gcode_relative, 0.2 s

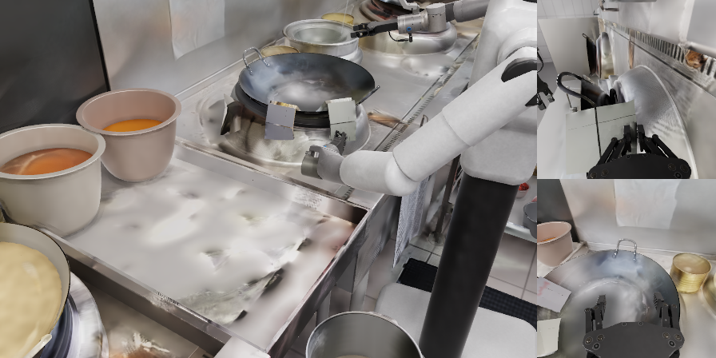R 489 -480 346, 95 18 -24, 18 -98 -2, 70. L 409 -167 113, 1 -98 -21, 0 21 -98, 10. Camera 69 1132 875, 34 -75 -56, -91 -42 0

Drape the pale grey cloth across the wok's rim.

T1 G91 G1 X0.0 Y0.0 Z0.0 A0.0 B0.0 C0.0 S70.6
T2 G91 G1 X0.0 Y0.0 Z0.0 A0.0 B0.0 C0.0 S16.9
